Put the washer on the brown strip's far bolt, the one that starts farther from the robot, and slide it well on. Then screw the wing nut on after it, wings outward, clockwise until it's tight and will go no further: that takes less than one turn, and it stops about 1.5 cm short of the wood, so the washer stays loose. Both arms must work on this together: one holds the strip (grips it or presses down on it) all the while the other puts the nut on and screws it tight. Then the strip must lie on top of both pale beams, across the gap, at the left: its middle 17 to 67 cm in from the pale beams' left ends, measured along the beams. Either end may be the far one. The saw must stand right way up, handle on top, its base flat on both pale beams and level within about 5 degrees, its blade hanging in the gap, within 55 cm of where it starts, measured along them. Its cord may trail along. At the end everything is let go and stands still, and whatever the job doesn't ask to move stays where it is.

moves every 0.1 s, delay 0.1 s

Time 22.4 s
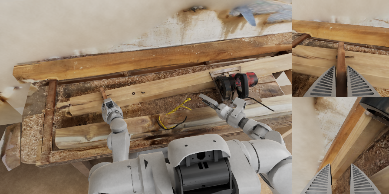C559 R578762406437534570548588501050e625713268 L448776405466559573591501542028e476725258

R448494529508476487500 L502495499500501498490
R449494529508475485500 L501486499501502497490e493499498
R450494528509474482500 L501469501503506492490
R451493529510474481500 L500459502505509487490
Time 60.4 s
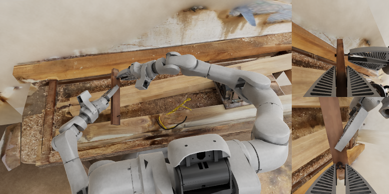C559 R468740423426563525436423502022e606688361 L463747412547527584568429485027e447718261

R502503502485515503490
R502503502485515503490
R501504502485516503490
R501503502485516503490
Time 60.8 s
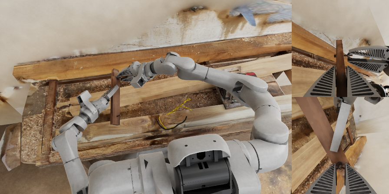C559 R468741423429566527444425535022e604691359 L463747412547527584568429485027e447718261

R502502502485516503490
R500500500500500500490
R500500500500500500490
R501499499
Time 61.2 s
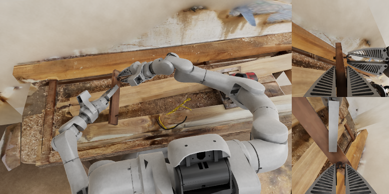C559 R469742423431567527448428546022e602693358 L463746412547527584569429485027e447718261

R501499500497503500490
hold
hold
hold
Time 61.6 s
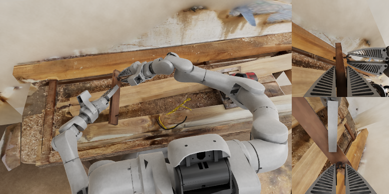C559 R470742423432568527448429548022e602693359 L463746412547527584568429485027e447718261

hold
R500498500500500501520
R500499500500500501520
R499499500500500501518
R499500498
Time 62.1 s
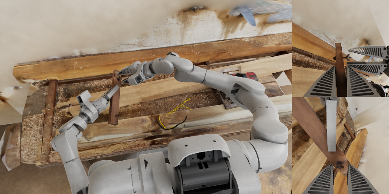C559 R470742424432568528449429549038e602693358 L463746412547527584568429485027e447718261

hold
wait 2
R502498499
R504496498
R510491497 L499502500499499502490
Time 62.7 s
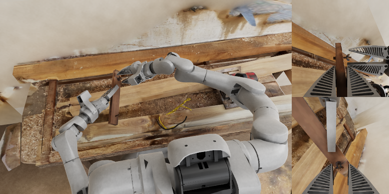C559 R470741423431567527450429549039e603693358 L463746412547527584568429485027e447718261

R516487496 L498503500499499504490
R524480497 L495507500498497508490
R529476496 L492511501498496512490
R528477497 L490514500497494516490
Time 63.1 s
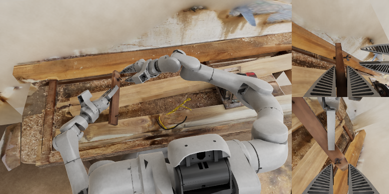C559 R476734421431567527450429549039e609691358 L463748412543532585574434488027e448718260

R526479497 L486516501496493519490
R518485499 L486515501497493520490
R512490501 L486515501497493521490
R506495501 L485515501497492521490
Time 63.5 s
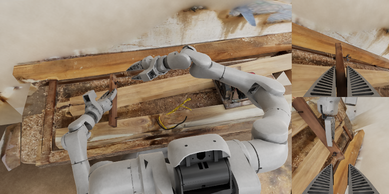C559 R484727419431567527449429549039e616688357 L459756412525547585589455499027e450719258

R504497502 L485513501497492521490
R502498502 L484515501497492520490
R501498502 L484516501497492520490
R501499502 L486522501498494516490
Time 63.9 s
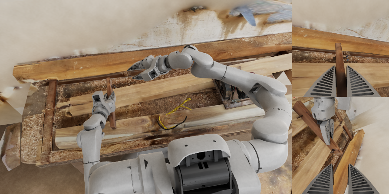C559 R485726419431567527449429549039e617688357 L454764412501556583598483510027e453720257

R501499502 L489527502499495512490
L490527501499497507490
L494521501
L494512501
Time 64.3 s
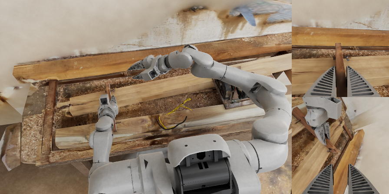C559 R485726419431567527449429549039e617688357 L452774412490557581599496515027e455721258

L498507501
L497504500
L498504499
L498503498
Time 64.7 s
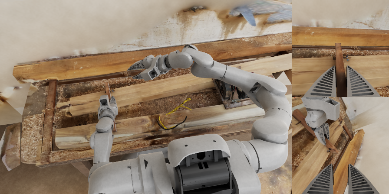C559 R485726420431567527449429549039e617688357 L451775413489556582599496516027e455721258

L498503498
L498504498
L498504498
L498503498
L498503498
L498503498499500501520
L498503498499500501520
L498502496499500501534
L498499496500500501518
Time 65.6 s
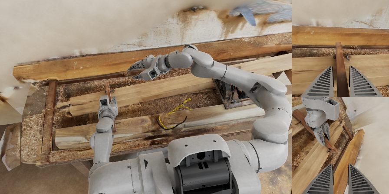C559 R485726420431567527449429549039e617688357 L451776412489557582599496516047e455721258

L499494491500500500509
L500489486
L502483476
L504479468
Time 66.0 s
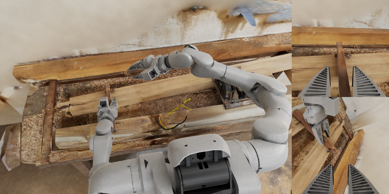C559 R485726420431567527449429549039e617688357 L451773408489557582599497515060e455720253

L504477464
L505477463
L504484473
L503491482
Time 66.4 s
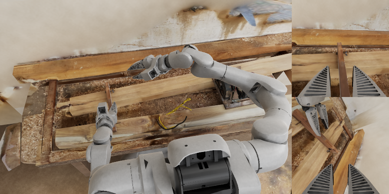C559 R485726420431567527449429549039e617688357 L453764395489557582599497515060e457716242

L500495491
L499498497
hold
hold
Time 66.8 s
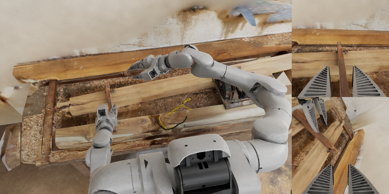C559 R485726420431567527449429549039e617688357 L453763392489557581599497515060e457714238

hold
hold
hold
hold
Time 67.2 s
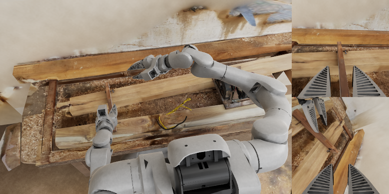C559 R485726420431567527449429549039e617688357 L453763392489557581599497515060e457714238

hold
hold
hold
hold
